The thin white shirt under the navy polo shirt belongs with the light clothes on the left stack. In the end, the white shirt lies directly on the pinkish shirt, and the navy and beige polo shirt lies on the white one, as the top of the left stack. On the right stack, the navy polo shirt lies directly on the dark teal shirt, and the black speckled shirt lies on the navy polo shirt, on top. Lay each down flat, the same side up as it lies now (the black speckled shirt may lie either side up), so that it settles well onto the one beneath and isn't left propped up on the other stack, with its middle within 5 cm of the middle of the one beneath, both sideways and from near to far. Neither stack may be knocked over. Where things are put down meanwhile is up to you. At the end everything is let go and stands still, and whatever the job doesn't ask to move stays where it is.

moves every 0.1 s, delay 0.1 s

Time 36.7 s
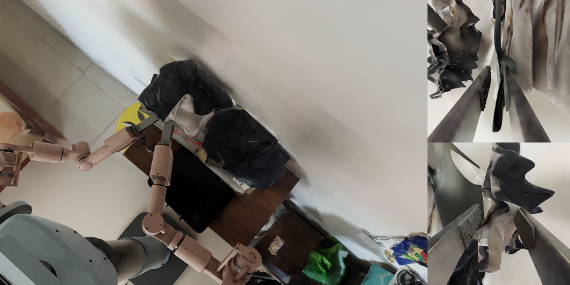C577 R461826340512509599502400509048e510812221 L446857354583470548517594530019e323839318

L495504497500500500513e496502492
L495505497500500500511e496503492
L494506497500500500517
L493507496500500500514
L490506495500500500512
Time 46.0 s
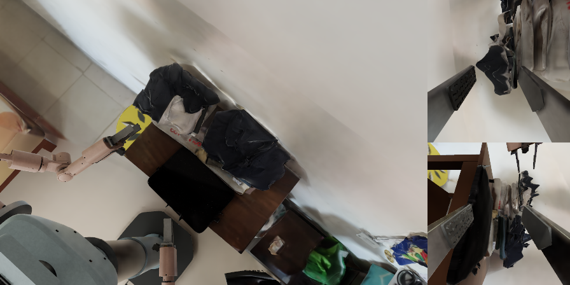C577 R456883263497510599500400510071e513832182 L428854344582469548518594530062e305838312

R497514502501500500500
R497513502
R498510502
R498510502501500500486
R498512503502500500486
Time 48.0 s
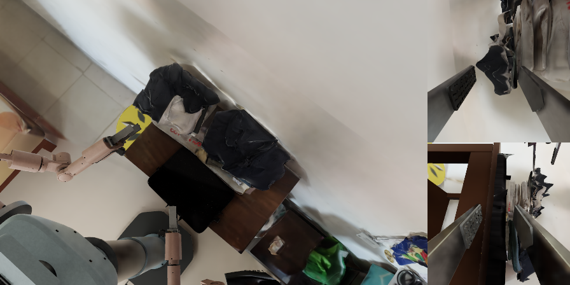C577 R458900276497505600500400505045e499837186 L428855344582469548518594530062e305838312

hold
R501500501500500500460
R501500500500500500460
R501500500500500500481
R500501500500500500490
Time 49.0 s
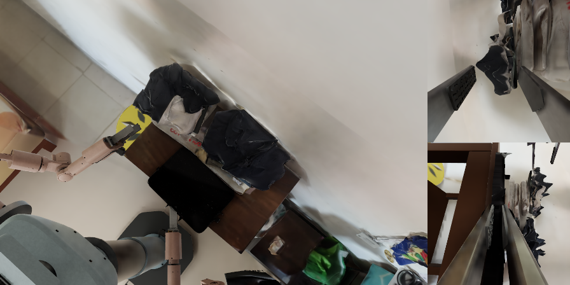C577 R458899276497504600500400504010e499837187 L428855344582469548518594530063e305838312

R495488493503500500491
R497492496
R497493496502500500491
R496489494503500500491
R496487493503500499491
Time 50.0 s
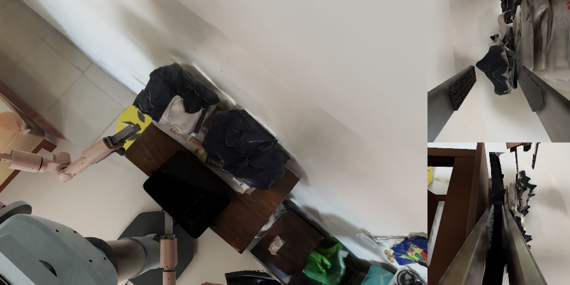C577 R455890272498497600500400497010e500837184 L428855344582469548518594530063e305838312

hold
hold
R502496498501499499491e506499499
R509487493502497497491e520495497
R518476487504496495491e536489495
R528464481505496494491e548483492
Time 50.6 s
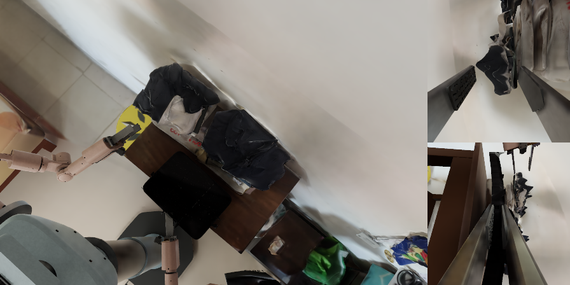C577 R456887270495495600499400495010e503836184 L428855344582469548518594530063e305838312

R534454477506496493491e556476489
R539446475507497493491e557471486
R539442477507499493491e553468484
R536445480506501495491e545468484
R529454484505501497491e534473487
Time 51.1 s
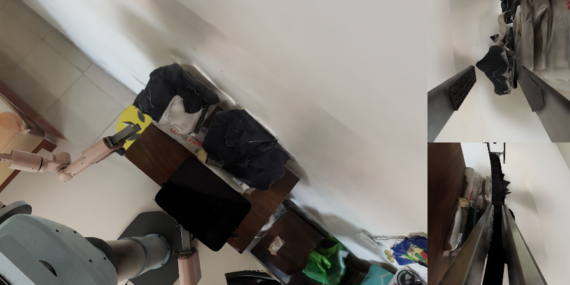C577 R472862259488485598487402483010e530824178 L428855344582469548518594530063e305838312

R519471490503501498491e521482492
R508489496e508492496
R502498499
hold
hold
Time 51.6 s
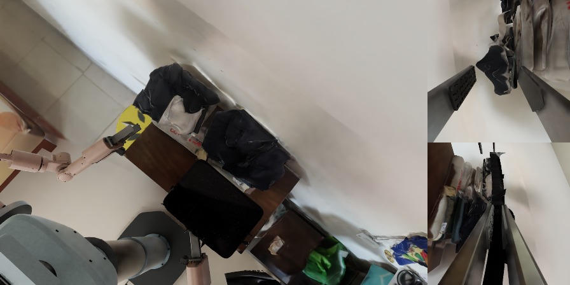C577 R481849254489480597483404479010e539816174 L428855344582469548518594530063e305838312

hold
R504501510e502497505
R517504536500498498491e506490517
R534503566501498497491e511480531
R551495587e513473539
R558483591501501499491e513468540
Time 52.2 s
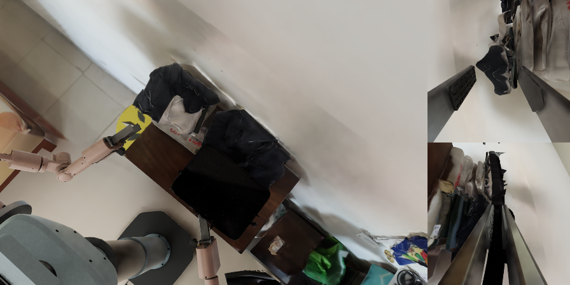C577 R490851273486481597483404479010e542811182 L428855344582469548518594530063e305838312

R556475580501502500491e511468534
R539478552e507478521
R516489521e503490508
R503497504
hold
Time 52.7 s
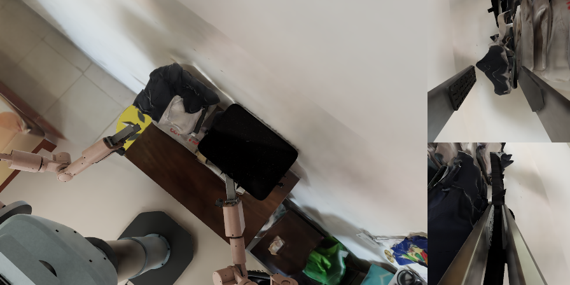C577 R510843301488480597483404478010e546801194 L428855344582469548518594530063e305838312

hold
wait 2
R501506501
R501512502
R500508501
R500508501
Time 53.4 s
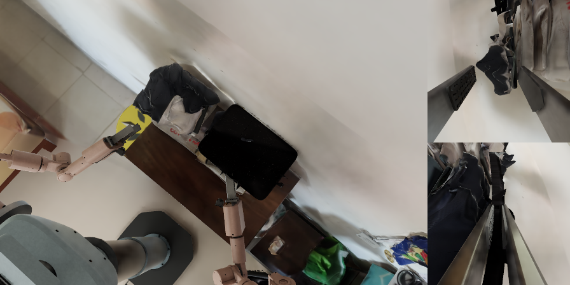C577 R510846301488480597483404479010e544802195 L428855344582469548518594530063e305838312

R501512502
R500508501
R499508501
R501511502
R500508501
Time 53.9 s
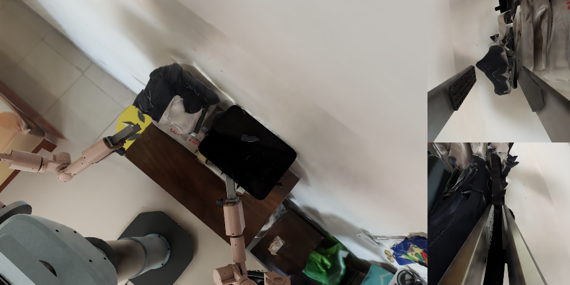C577 R510850301488480597483404478010e542805195 L428855344582469548518594530063e305838312

R499503500
R500500500500501500525
R500500500500501500525
R499500500500500501510
hold
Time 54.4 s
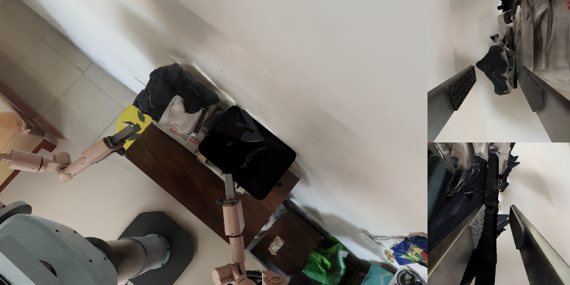C577 R510852302489480597482404478033e540807195 L428855344582469548518594530063e305838312

hold
hold
R498501495500500500513
R496502489500500500513
R495504487
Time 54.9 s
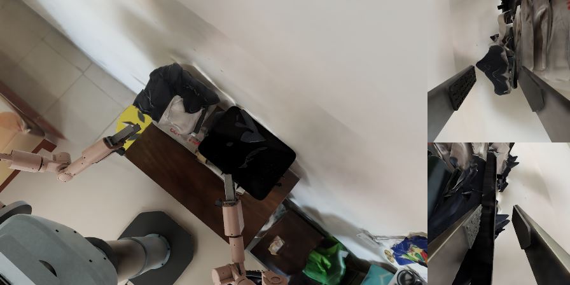C577 R509852301489479597482404478044e540807195 L428855344582469548518594530063e305838312

R495504487
R495503487
R496502489
R496499490500500500516
R496496490500500500516
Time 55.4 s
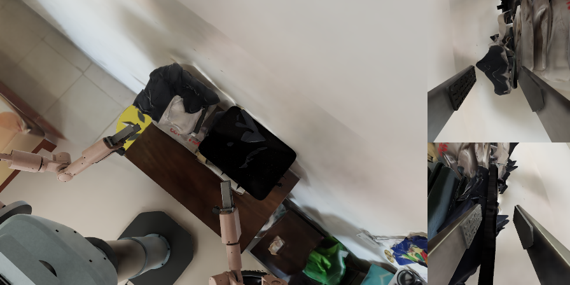C577 R507853295489480597483404478052e541809192 L428855344582469548518594530063e305838312

R496495490500500500505
R497496492
R498496493
R498496493
R498497494
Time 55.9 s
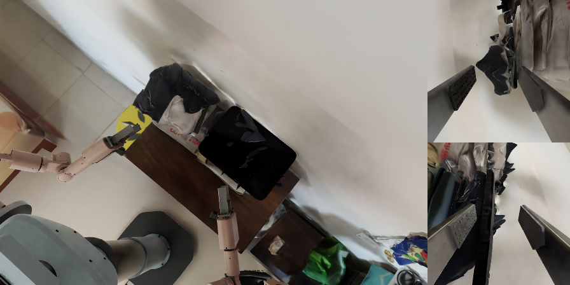C577 R505852290489480597483404478062e543808189 L428855344582469548518594530063e305838312

R498497494
R498498496
R498494495500500500520
R498489494500500500520
R498487493500500501506
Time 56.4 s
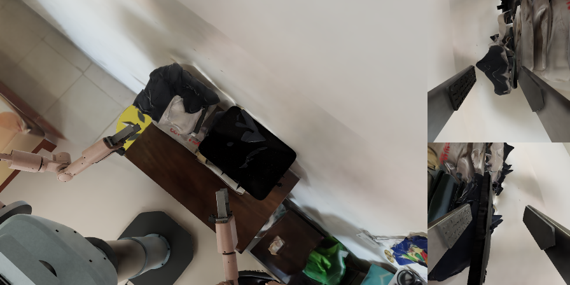C577 R504849287489480597483404478079e544806188 L428855344582469548518594530063e305838312

R499490494
R500495497
hold
hold
hold
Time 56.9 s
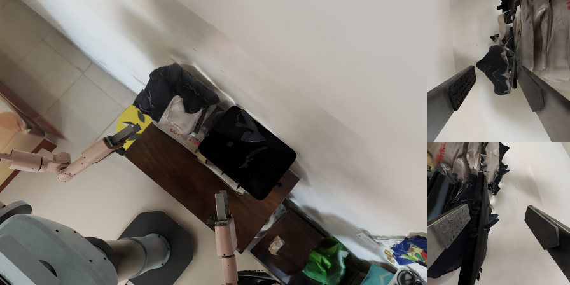C577 R503846285489480597483404478082e546804187 L428855344582469548518594530063e305838312

hold
hold
hold
hold
hold
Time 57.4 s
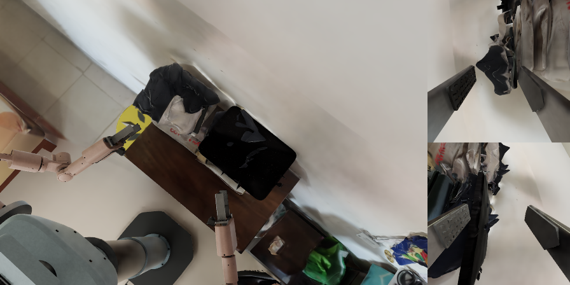C577 R503846285489480597483404478082e546804187 L428855344582469548518594530063e305838312

hold
hold
hold
hold
hold
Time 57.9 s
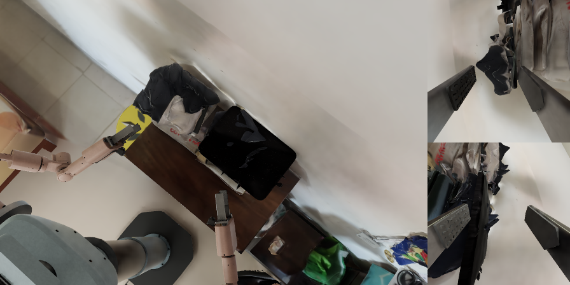C577 R503846285489480597483404478082e546804187 L428855344582469548518594530063e305838312

done
